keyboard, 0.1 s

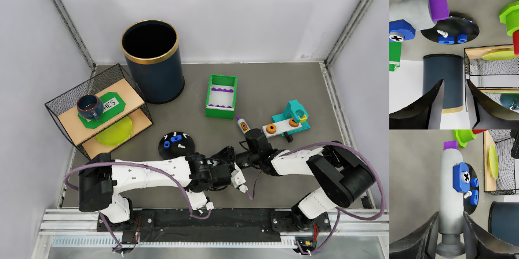R 48 893 353, -93 34 -15, -37 -81 45, 32. L -62 822 325, -19 87 46, -92 1 -40, 31. Camera 965, -3 87 48, 100 3 0

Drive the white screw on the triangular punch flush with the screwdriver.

R> x32 L> a13 f1 w1 k2 q3 l2 z6
